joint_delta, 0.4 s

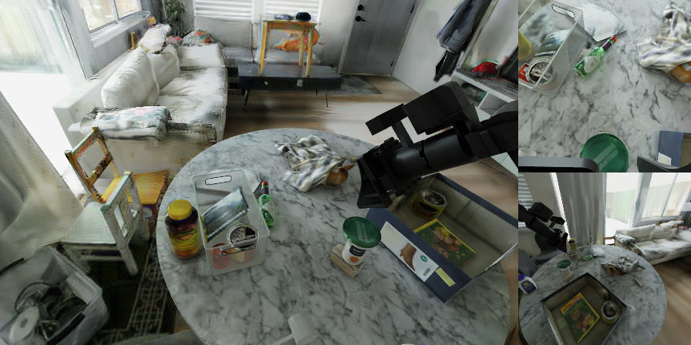R joints 3 105 117 -63 0 0, 432 19 251, 63 3 -78, 5 -100 0, 74. Camera 295 453 604, 59 -51 -63, -61 -79 6

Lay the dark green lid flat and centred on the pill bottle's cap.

R501465476504503499500
